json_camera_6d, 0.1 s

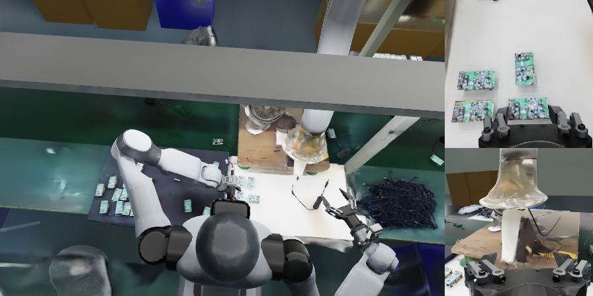R 465 190 1099, -32 -69 65, 95 -25 20, 90. L 91 252 1307, 49 45 75, -11 88 -46, 61. Camera 1270, 2 -46 -89
{"right": {"position": [0.465, 0.190, 1.099], "rotation": [-0.026, -0.675, -0.737, 0.947, -0.252, 0.198], "gripper": 0.090}, "left": {"position": [0.091, 0.252, 1.307], "rotation": [0.867, -0.143, -0.478, -0.111, 0.879, -0.463], "gripper": 0.061}}

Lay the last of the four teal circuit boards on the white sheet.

{"right": {"position": [0.465, 0.190, 1.099], "rotation": [-0.026, -0.675, -0.737, 0.947, -0.252, 0.198], "gripper": 0.090}, "left": {"position": [0.091, 0.252, 1.307], "rotation": [0.867, -0.143, -0.478, -0.110, 0.879, -0.464], "gripper": 0.071}}
